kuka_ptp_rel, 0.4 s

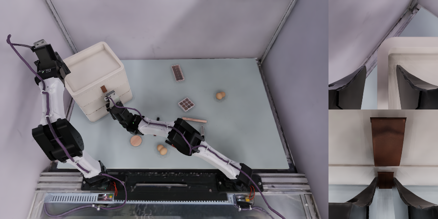R joints 64 158 128 14 24 7, 379 311 49, 76 61 -24, 62 -78 0, 20. L joints 21 95 93 -29 -15 -9, 429 517 272, 68 53 -51, 62 -78 1, 45. Camera -175 7 949, 51 3 -86, 1 -100 -2

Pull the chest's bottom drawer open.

R: PTP_REL {A1 1.24, A2 -9.52, A3 -7.19, A4 -15.84, A5 -0.99, A6 6.02}
R: GRIP(12.9)
L: GRIP(44.5)
